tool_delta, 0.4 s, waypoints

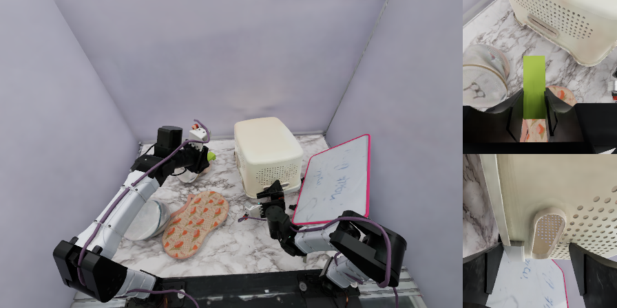R 168 704 397, -4 21 98, -19 -96 20, 92. L -119 557 443, 54 56 63, 77 -1 -64, 26. Camera 822, -2 76 65, 100 3 0

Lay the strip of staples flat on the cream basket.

R523498514490475522499 L500500500500500500474
